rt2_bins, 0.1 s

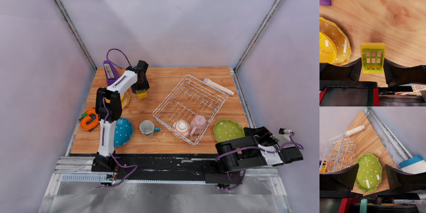R 167 -483 95, 91 -13 -38, -33 -78 -52, 90. L 478 170 70, 40 16 -90, 36 -93 -1, 64. Camera -113 11 855, 51 3 -86, 2 -100 -2

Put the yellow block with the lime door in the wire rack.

0 131 136 135 122 133 137 3 119 122 140 128 127 119 193
